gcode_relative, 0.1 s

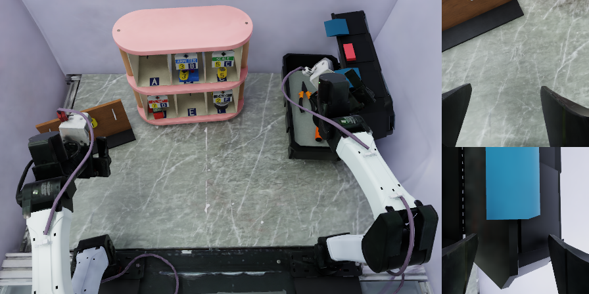R 373 -375 290, 76 -56 -33, -5 -55 83, 77. L 233 325 224, 81 -4 -59, -5 -100 0, 76. Camera -185 13 961, 52 -3 -85, -2 -100 2

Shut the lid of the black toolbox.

T1 G91 G1 X-0.3 Y11.3 Z-0.1 A-1.8 B-0.9 C2.2 S76.4
T2 G91 G1 X0.0 Y0.0 Z0.0 A0.0 B0.0 C0.0 S76.4
